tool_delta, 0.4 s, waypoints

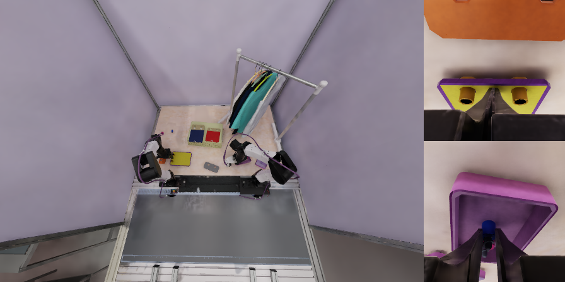R 208 937 336, 0 100 1, -43 0 90, 15. L -355 934 355, 0 100 0, 5 0 100, 0. Camera 962, -3 88 47, 100 3 0

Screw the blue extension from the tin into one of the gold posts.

R499491488505500500485 L485501449492496508540
